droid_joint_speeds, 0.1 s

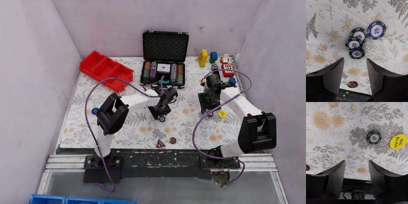R joints 10 84 59 -52 0 0, 259 -261 92, 24 4 -97, 16 -99 0, 49. L joints -52 115 86 -54 -15 -81, 255 -3 45, 27 7 -96, 49 -87 7, 50. Camera -184 24 935, 51 2 -86, 0 -100 -2

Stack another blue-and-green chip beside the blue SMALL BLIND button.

[0.00, 0.00, 0.00, 0.00, 0.00, 0.00, 0.46, 0.00, 0.00, 0.00, 0.00, 0.00, 0.00, 0.45]
